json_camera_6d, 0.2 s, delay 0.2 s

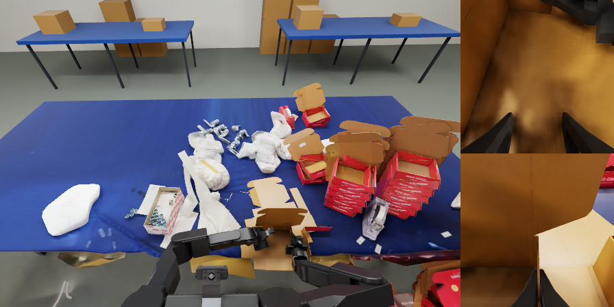R 333 439 1118, 0 -54 84, 100 -2 -1, 2. L 199 472 1117, 68 41 61, 19 70 -69, 45. Camera 1146, -2 -70 -71
{"right": {"position": [0.333, 0.439, 1.118], "rotation": [-0.025, -0.841, -0.541, 1.000, -0.024, -0.010], "gripper": 0.002}, "left": {"position": [0.199, 0.472, 1.117], "rotation": [0.706, -0.582, -0.403, 0.187, 0.703, -0.686], "gripper": 0.045}}

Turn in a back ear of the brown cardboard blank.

{"right": {"position": [0.333, 0.438, 1.117], "rotation": [-0.026, -0.840, -0.542, 1.000, -0.024, -0.010], "gripper": 0.017}, "left": {"position": [0.187, 0.486, 1.132], "rotation": [0.735, -0.575, -0.359, 0.202, 0.691, -0.694], "gripper": 0.045}}
